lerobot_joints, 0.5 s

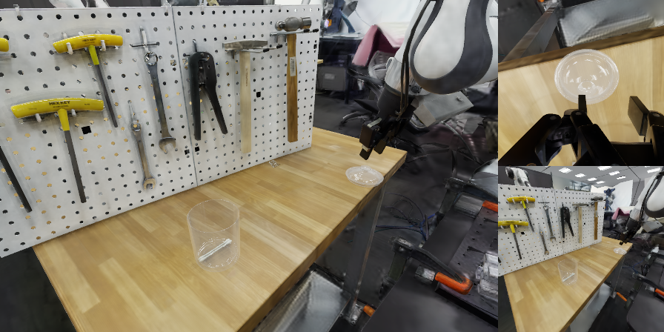R joints -17 14 3 -168 0 196 -5, 372 -86 94, 25 -5 -97, 17 99 -1, 46. Camera 116 529 395, 66 -57 -49, -66 -75 -3
{"j1.pos": -16.9, "j2.pos": 14.0, "j3.pos": 3.4, "j4.pos": -167.7, "j5.pos": -0.1, "j6.pos": 196.4, "j7.pos": -5.1, "grip.pos": 52}

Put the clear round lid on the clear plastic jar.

{"j1.pos": -18.9, "j2.pos": 18.0, "j3.pos": 3.1, "j4.pos": -165.3, "j5.pos": 0.0, "j6.pos": 199.1, "j7.pos": -3.4, "grip.pos": 52}
